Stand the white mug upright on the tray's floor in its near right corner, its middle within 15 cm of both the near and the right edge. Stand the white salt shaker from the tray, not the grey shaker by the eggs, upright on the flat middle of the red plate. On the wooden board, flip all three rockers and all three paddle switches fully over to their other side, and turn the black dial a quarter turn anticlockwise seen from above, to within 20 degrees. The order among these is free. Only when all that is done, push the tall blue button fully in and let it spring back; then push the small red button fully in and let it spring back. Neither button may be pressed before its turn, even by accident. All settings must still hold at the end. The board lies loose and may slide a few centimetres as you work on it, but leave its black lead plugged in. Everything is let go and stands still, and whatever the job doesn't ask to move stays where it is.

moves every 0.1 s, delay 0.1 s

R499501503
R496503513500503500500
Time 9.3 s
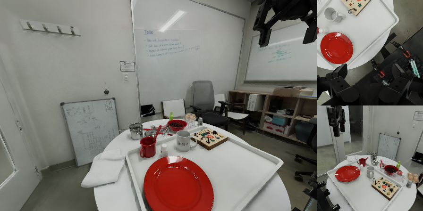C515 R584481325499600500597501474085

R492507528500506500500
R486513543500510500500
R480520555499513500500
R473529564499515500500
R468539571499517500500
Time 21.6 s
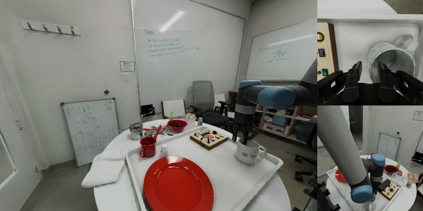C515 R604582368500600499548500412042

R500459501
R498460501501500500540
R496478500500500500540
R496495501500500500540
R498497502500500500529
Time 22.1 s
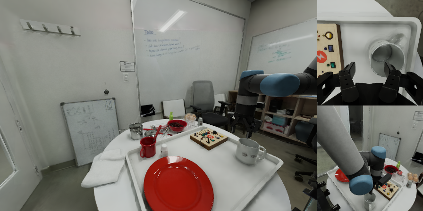C515 R603571368500600500547500412068

R500499502500500500516
R500499502
R500499503
R500499503
R500499502
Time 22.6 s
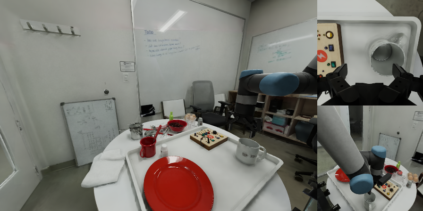C515 R603571368500600500547500412084

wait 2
R499500501
R495500502500502500500
R490500505500504500500
R483501507500507500500
R478502509500509500500
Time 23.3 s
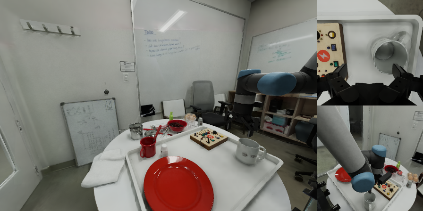C515 R600570370500600500544500410084

R472502510500511500500
R466502512500512500500
R461502512500513500500
R456503512499515500500
R453503510499516500500
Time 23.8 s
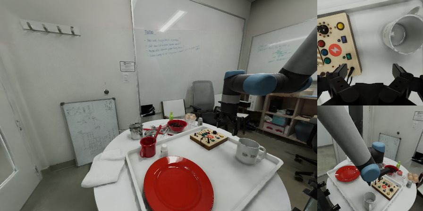C515 R584571375500600500526500403084

R448504509499517500500
R445504507500518500500
R442504505500519500500
R440504502500519500500
R438504499500519500500
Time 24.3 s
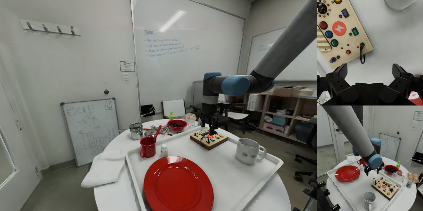C515 R559572379500600500498500400084

R438504496500518500500
R438504493500518500500
R440504490499518500500
R442504488499517500500
R445504486499516500500
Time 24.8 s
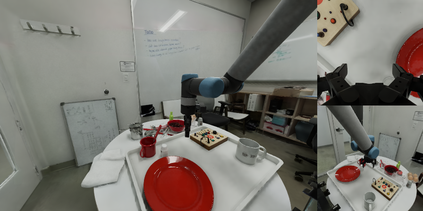C515 R532573376500600500470500405084

R449504485500515500500
R453504485500514500500
R459504485500512500500
R465504486499510499500
R472504488499508499500
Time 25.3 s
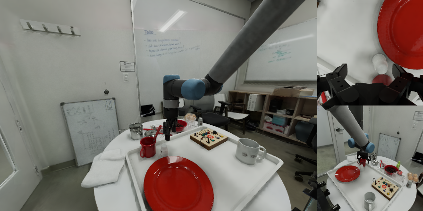C515 R512574370500600500451500413084

R479503491500506500500
R488503494500504500500
R495502497
R499502498
R500502499
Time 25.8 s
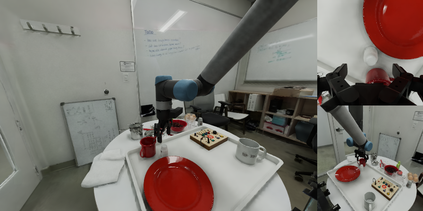C515 R506574367500600500446500416084

R500502499
hold
hold
hold
R499506500500500500479
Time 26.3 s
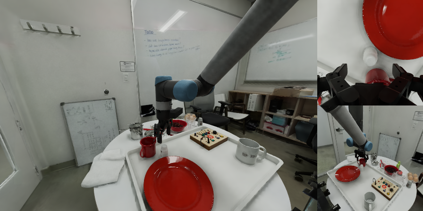C515 R506575367500600500446500416084

R499511500500500500479
R499516500500500500480
R499516500500500500495
R499517500
R499516501
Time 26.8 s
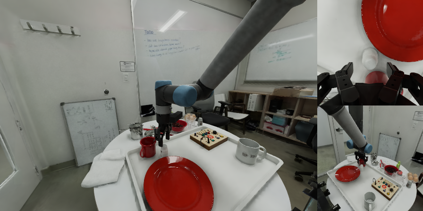C515 R506581367501600500446500416063

R499516501
R499516501
R500516501
R500516501
R500513501
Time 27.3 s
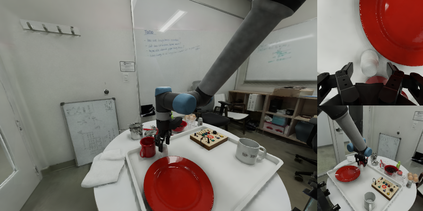C515 R506588367501600499446500416063

R499510501
R499506501
R499504501
R500500501
R500498501
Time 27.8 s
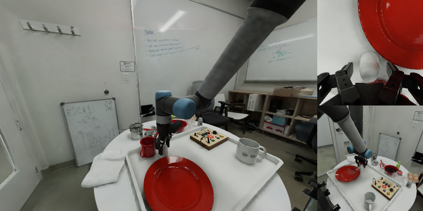C515 R506591367501600499446500416063

R500496501501500501460
R500495501501500501460
R500493501500500500460
R500493500500500500460
R500478500500500500464
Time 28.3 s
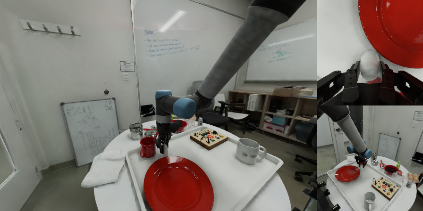C515 R505590367501600499446500416035

R500463501501500500464
R503458492500500500464
R505465482
R505480483
R502490491
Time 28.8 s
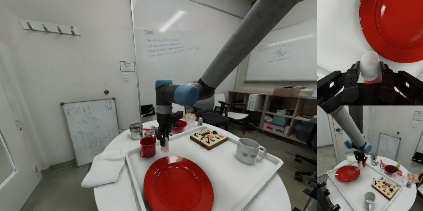C515 R506576363500600500446500416035

R501498498
R501499498
R502499498
hold
hold
hold
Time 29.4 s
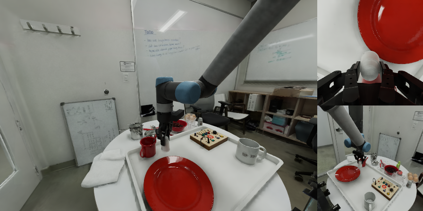C515 R506576363500600500446500416035

hold
R501504490500497500490
R506515466500489500490
R513526435500480500490
R521531415500474500490
R523526415500475500490
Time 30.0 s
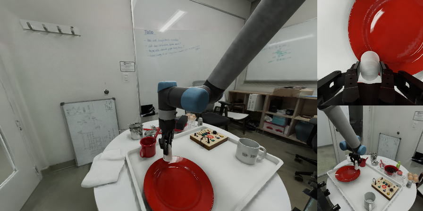C515 R511583344500600500463500407035

R519517439500482500490
R509507470500491500490
R502501492
R499500499
R500500500
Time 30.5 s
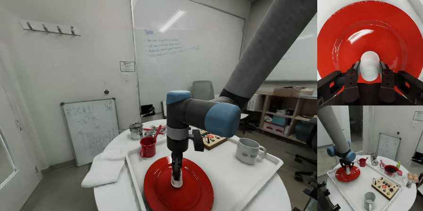C515 R515587329500600500478500402035

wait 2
R500503500
R500505500
R500505500
R500504500
R500502500
R500502500
R500501500500500500528
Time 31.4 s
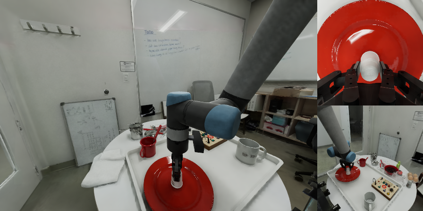C515 R515588329500600500478500402035

R500501500500500500528
R500501500500500500528
R500501500500500500521
R500481500500500500508
R500461500
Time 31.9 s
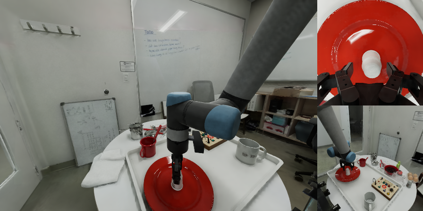C515 R515588329500600500478500402064

R510446511
R521448522
R519467520
R509485509
hold
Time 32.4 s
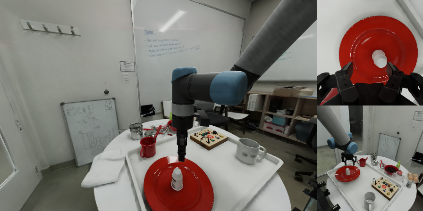C515 R520570334500600500478500402064

hold
R502500502
R504501509500498500500
R508502519500496500500
R512503530500493500500
R517503540500492500500
R522504549500490500500
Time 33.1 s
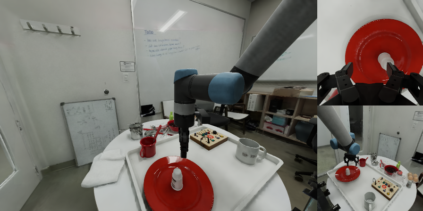C515 R525571343500600500485500401064

R527505556500488500500
R533507561500487500500
R539507564500486500500
R545508566501485500500
R550508566501484500500
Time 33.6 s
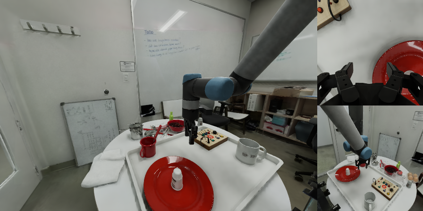C515 R540574368500600499506499400064

R555509565501484500500
R560509563500485500500
R562509559500485500500
R563509554500485500500
R562509548500486500500
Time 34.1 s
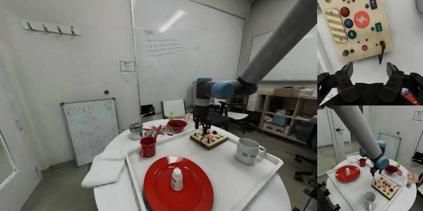C515 R567578394500600500530500404064

R561509542500487500500
R556508536500489500500
R550506530501490500500
R542505524501492500500
R532504518500494500500
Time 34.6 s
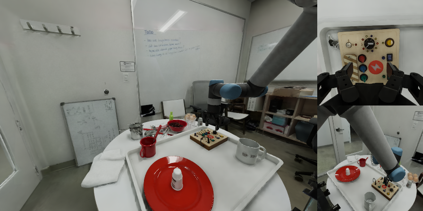C515 R591582409500600500546500411064

R520503512500496500500
R509501507
R503500504
R501500503
R501500503
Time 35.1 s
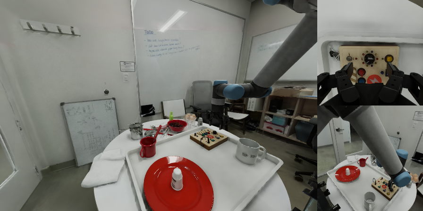C515 R596582411500600500549500413064

hold
hold
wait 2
R500505500500500500478
R500511499500500500478
R500513499500500500479
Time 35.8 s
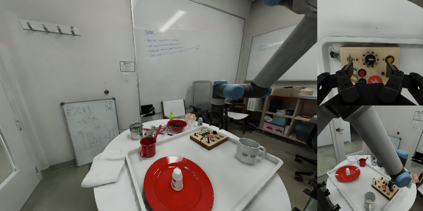C515 R596584412500600500549500413048

R500511500500500500494
R500509499
R500509500
R500509500
R500510500
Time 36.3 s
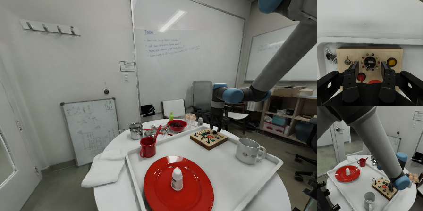C515 R596588412500600500549500413041

R500507500
R500504500
hold
R500500500
R500499500500500500460
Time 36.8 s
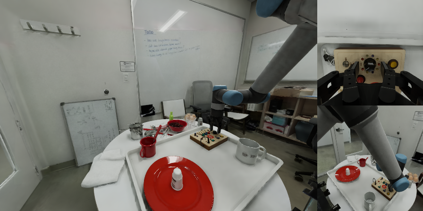C515 R596590411500600500549500413041

R500499500500500500460
R500498500500500500460
R500498500500500500475
R500497500500478500477
R500498500500455500477
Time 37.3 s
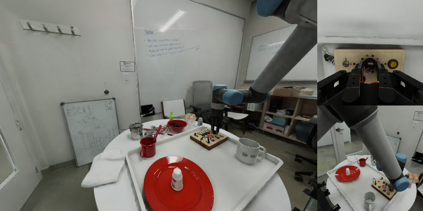C515 R596590411500600500552500415023

R499498500500437500477
R499498500500437500490
R500498500500437500490
R500498500500437500490
R500498500500437500490
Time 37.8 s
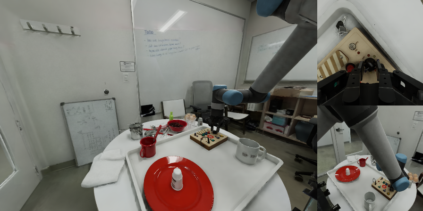C515 R596590411500600500600500497023

R499498500500438500490
R499498500500460500490
R500498500500483500490
R500498500500500500514
R500498500500500500513
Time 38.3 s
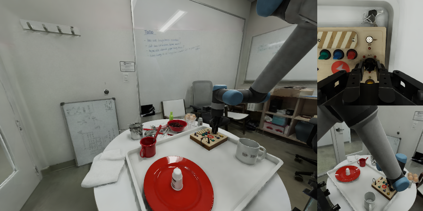C515 R596590411500600499587500549023

R499498500500500500513
R499498500500500500507
R499487500
R500476500
R503469493501500500464
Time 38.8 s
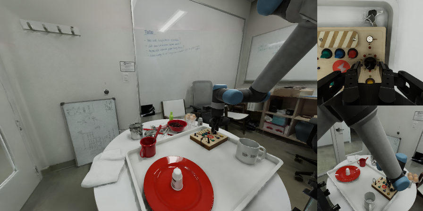C515 R596586412500600499587500549036

R507473485500500500464
R506484485500500500465
R503493493499500500481
R500501497
R500501498
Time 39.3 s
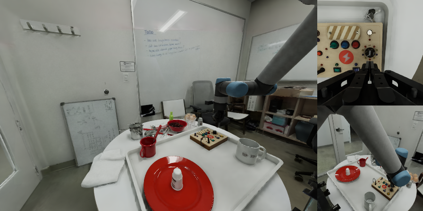C515 R598579408500600500587500549001

R500501498
R500501498
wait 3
R501504498498500499499
R504511494493500496499
R507519489486500493499
R509523486480500489499
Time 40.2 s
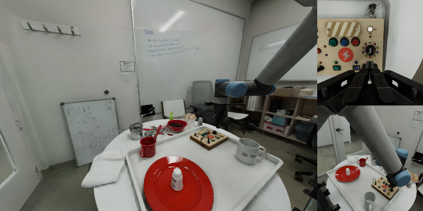C515 R599582406504600492587500549001

R509522485479500488499
R508517487481499489499
R506511492487499492499
R502505498494499496499
R500502501
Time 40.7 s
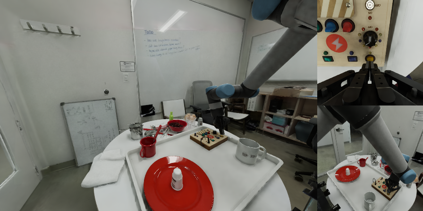C515 R602588400518593467587500549001

R499501502
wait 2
R499502501
R499504501
R500505501
R500505501
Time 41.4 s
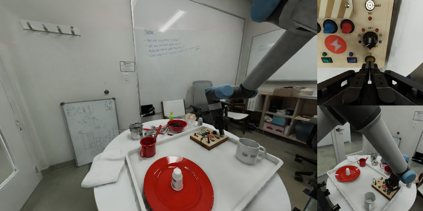C515 R602589400519593468587500550001

R500503501
R500502501
R500502500
hold
hold
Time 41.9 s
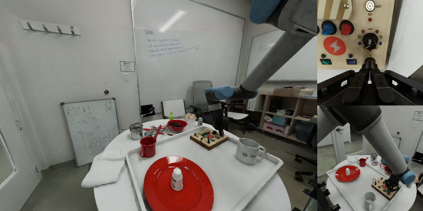C515 R602590401518593468587500550001

R500501500
hold
R500502500
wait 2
R500500500
hold
R500499500
R500498500
R500497500
R500497500
R498490499
R496483497
R497484497
R498491498
R500497499
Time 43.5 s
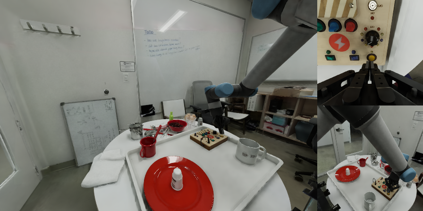C515 R601587400519593468587500550001

R500498498
R500498499
R500498499
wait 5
R490502493
R473507481
